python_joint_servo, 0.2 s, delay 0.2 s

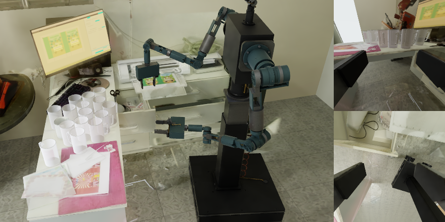R joints -65 100 108 -87 -17 108 50, 570 -349 84, 0 0 -100, -93 -36 0, 80. L joints -81 -88 148 -72 114 57 -119, 523 103 71, 99 -13 -1, -13 -99 0, 80. Torso joints 140. Base. Camera 563 1628 1222, -5 -82 -56, -100 6 0
right.servo_j([-1.143, 1.741, 1.894, -1.525, -0.295, 1.879, 0.873])
right.gripper.move(0.080)
left.servo_j([-1.416, -1.540, 2.584, -1.249, 1.992, 0.991, -2.079])
left.gripper.move(0.080)
torso.move(0.140)
base.move(0.000, 0.000, 0.000)

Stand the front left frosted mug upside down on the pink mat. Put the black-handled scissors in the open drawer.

base.move(0.019, -0.001, 0.000)
